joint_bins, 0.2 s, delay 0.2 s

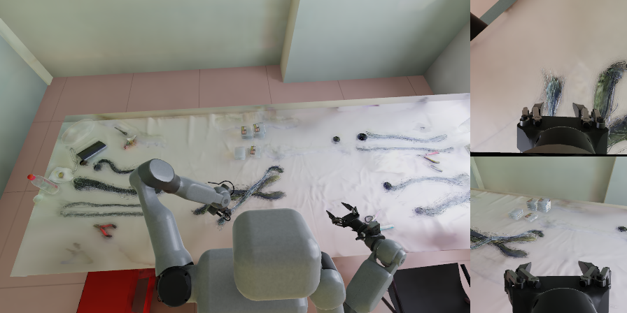R joints 84 -75 -87 116 5 -28 -79, 300 -442 216, 76 33 -56, 39 -92 -1, 89. L joints 138 72 -63 -108 43 -26 29, 344 107 66, -2 3 -100, 65 76 1, 59. Camera -29 26 1393, 48 -1 -88, -6 -100 -2

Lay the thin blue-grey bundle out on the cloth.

128 128 128 128 128 128 128 255 130 132 128 132 132 122 124 164
